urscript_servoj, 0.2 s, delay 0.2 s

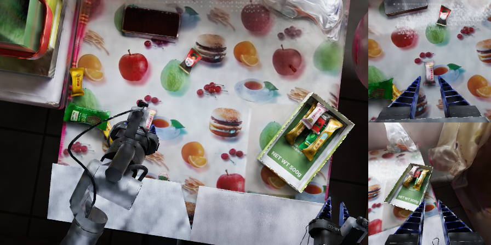R joints -22 -76 87 -145 34 87 24, 261 -297 144, 78 -17 -60, -22 -98 0, 33. L joints -3 23 -10 -114 16 70 81, 386 220 59, 55 -10 -83, -19 -98 0, 44. Camera 363 105 1084, 4 1 -100, 15 -99 0
servoj([-0.3813, -1.3212, 1.5126, -2.5256, 0.5977, 1.5124, 0.4251]) # right
rq_move(174) # right
servoj([-0.0464, 0.3952, -0.1765, -1.9868, 0.2714, 1.2223, 1.4112]) # left
rq_move(146) # left

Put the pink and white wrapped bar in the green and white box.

servoj([-0.3590, -1.3295, 1.5369, -2.5200, 0.6583, 1.5084, 0.4344]) # right
rq_move(148) # left
